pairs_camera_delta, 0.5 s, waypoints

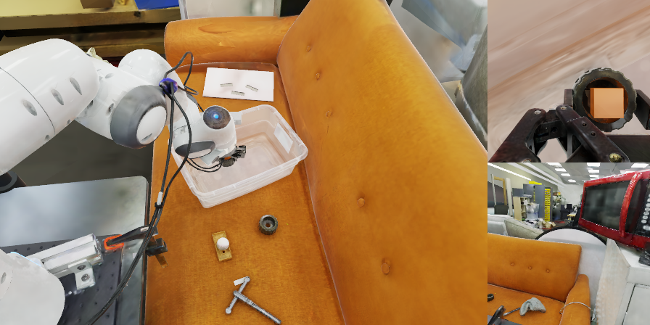R -61 -16 1208, 3 30 95, 100 0 -3, 62. Camera 984, 0 -61 -79

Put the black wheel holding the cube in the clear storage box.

position x=-1 y=-1 z=+0 rotation rx=+0.0 ry=-0.6 rz=+1.8 grip=-40
